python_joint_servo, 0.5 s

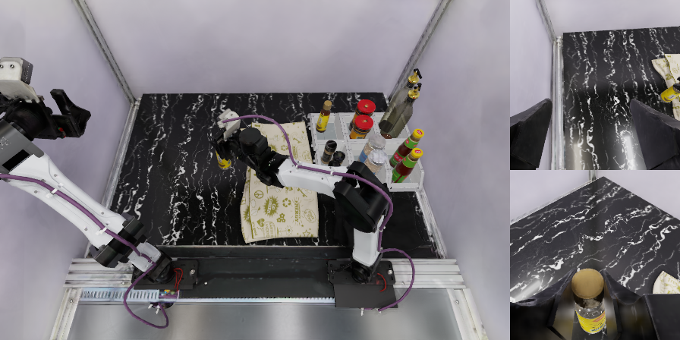R joints 52 108 75 25 4 0, 361 145 219, 66 74 -15, 75 -66 1, 28. L joints 55 82 127 -78 57 28, 249 439 475, 95 -9 -30, -9 -100 1, 86. Camera -189 13 951, 51 1 -86, 0 -100 -1
right.servo_j([0.915, 1.891, 1.309, 0.430, 0.067, -0.001])
right.gripper.move(0.028)
left.servo_j([0.959, 1.430, 2.220, -1.358, 0.990, 0.484])
left.gripper.move(0.086)

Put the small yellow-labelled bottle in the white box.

right.servo_j([0.758, 1.699, 1.132, 0.459, 0.073, 0.011])
right.gripper.move(0.000)
